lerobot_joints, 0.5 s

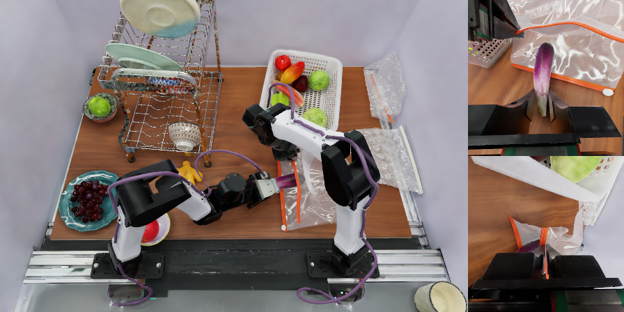R joints 35 113 85 -67 36 31, 312 -188 88, 29 -52 -81, 1 -84 54, 2. L joints -61 113 38 55 2 16, 232 -99 30, 43 -83 -34, -90 -36 -25, 26. Camera -171 13 954, 49 -1 -87, 0 -100 1
{"right_j1.pos": 35.4, "right_j2.pos": 112.6, "right_j3.pos": 85.2, "right_j4.pos": -66.7, "right_j5.pos": 36.1, "right_j6.pos": 31.4, "right_grip.pos": 2, "left_j1.pos": -60.5, "left_j2.pos": 113.1, "left_j3.pos": 38.3, "left_j4.pos": 54.7, "left_j5.pos": 1.8, "left_j6.pos": 16.5, "left_grip.pos": 31}

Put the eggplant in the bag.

{"right_j1.pos": 35.6, "right_j2.pos": 111.1, "right_j3.pos": 88.8, "right_j4.pos": -69.8, "right_j5.pos": 32.5, "right_j6.pos": 30.8, "right_grip.pos": 0, "left_j1.pos": -62.9, "left_j2.pos": 118.0, "left_j3.pos": 45.7, "left_j4.pos": 51.6, "left_j5.pos": -0.3, "left_j6.pos": 15.7, "left_grip.pos": 0}
